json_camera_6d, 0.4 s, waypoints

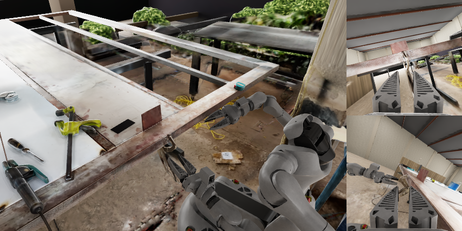R 179 42 1126, -85 38 -38, -51 -77 39, 38. L 9 198 1037, -59 -55 59, 76 -12 64, 50. Camera 641, 0 -84 -55
{"right": {"position": [0.179, 0.042, 1.126], "rotation": [0.144, -0.520, -0.842, -0.512, -0.767, 0.386], "gripper": 0.038}, "left": {"position": [0.009, 0.198, 1.037], "rotation": [0.284, -0.825, -0.488, 0.758, -0.119, 0.641], "gripper": 0.050}}

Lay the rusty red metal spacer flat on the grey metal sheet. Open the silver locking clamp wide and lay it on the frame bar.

{"right": {"position": [0.119, -0.022, 1.074], "rotation": [0.205, -0.562, -0.801, -0.645, -0.693, 0.322], "gripper": 0.040}, "left": {"position": [0.009, 0.197, 1.038], "rotation": [0.284, -0.825, -0.488, 0.759, -0.117, 0.640], "gripper": 0.050}}
